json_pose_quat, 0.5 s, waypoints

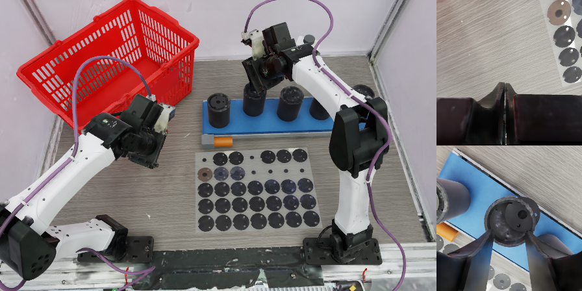R 458 -92 161, 50 37 -78, 58 -81 -1, 40. L 196 196 168, 38 -14 -91, -35 -94 -1, 0. Camera -201 4 945, 50 3 -87, 1 -100 -2
{"right": {"position": [0.458, -0.092, 0.161], "rotation": [0.107, -0.899, -0.288, -0.312], "gripper": 0.040}, "left": {"position": [0.196, 0.196, 0.168], "rotation": [0.034, 0.963, -0.173, 0.205], "gripper": 0.000}}

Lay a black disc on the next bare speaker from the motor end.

{"right": {"position": [0.460, -0.090, 0.154], "rotation": [0.102, -0.900, -0.283, -0.314], "gripper": 0.039}, "left": {"rotation": [0.033, 0.963, -0.173, 0.204]}}
